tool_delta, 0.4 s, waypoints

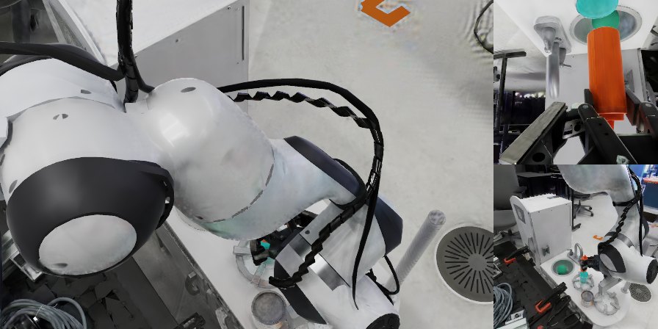R 40 933 448, -38 55 74, -89 -1 -45, 35. Camera 1124, 0 86 51, 100 0 0

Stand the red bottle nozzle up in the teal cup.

R518494511501500499465
